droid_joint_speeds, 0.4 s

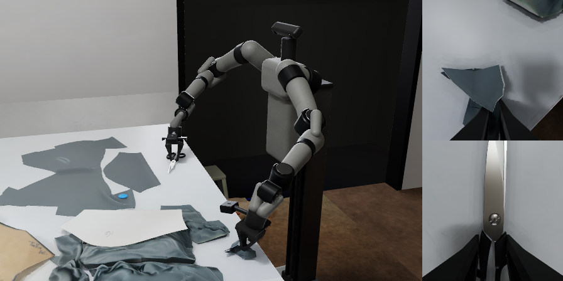R joints -37 61 -53 -117 19 53 -36, 453 -183 16, 12 24 -96, 91 -41 1, 27. L joints -24 56 -3 -53 -12 -5 -79, 478 561 22, 17 -26 -95, -84 -55 0, 10. Torso joints 695. Base. Camera 1035 1677 806, -35 -87 -34, -93 37 0

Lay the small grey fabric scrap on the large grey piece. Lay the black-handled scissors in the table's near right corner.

[-0.19, 0.26, 0.01, -0.13, 0.05, -0.04, -0.24, 1.00, -0.01, 0.56, -0.21, -0.61, 0.54, 0.40, -0.08, 1.00, 0.000, 0.000, 0.000, 0.000]
